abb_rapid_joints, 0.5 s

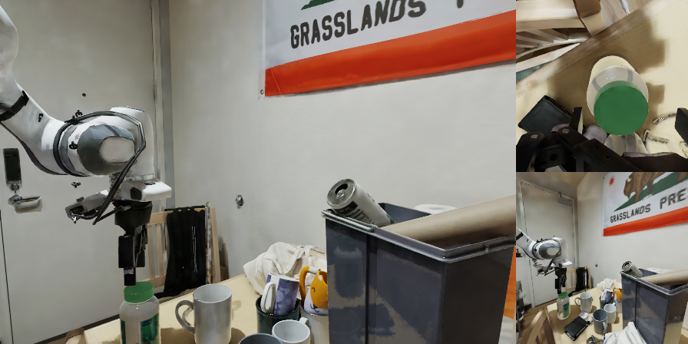R joints 6 -4 19 -137 1 132 53, 434 207 186, -2 -1 -100, 50 87 -2, 87. Camera 232 -450 480, 63 77 -11, 78 -63 0
MoveAbsJ [6.1,-3.7,19.4,-136.7,1.1,131.6,53.4], vmax, fine, tool0;
g_MoveTo 87.0;

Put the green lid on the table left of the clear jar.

MoveAbsJ [5.8,-2.5,18.9,-139.9,0.5,137.7,53.5], vmax, fine, tool0;
g_MoveTo 87.6;
